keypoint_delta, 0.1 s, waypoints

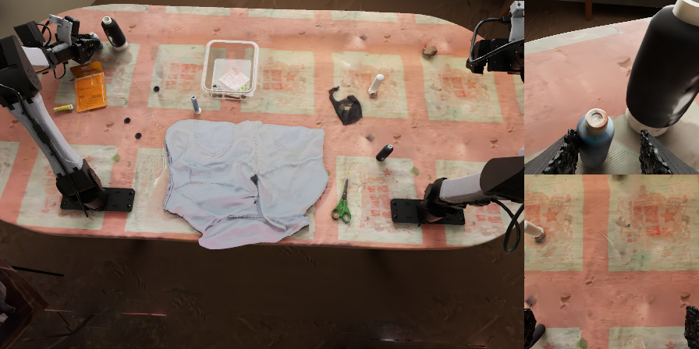R 528 656 521, 3 88 47, 100 -1 -5, 94. L -547 907 808, 52 40 75, 84 -7 -54, 41. Camera 962, 0 94 35, 100 0 0

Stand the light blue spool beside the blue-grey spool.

R500500500 L526433462497519491489514497
